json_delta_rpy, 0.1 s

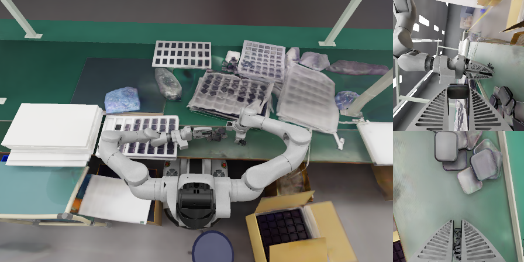R 442 -279 15, 0 0 -100, 98 -21 0, 14. L 436 -81 153, 18 -98 -2, -17 -1 -99, 42. Camera -181 7 1311, 47 -1 -88, 1 -100 1

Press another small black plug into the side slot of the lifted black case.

{"right": {"position": {"x": 0.0, "y": -0.5, "z": -0.2}, "grip": 0.08}, "left": {"grip": 0.32}}
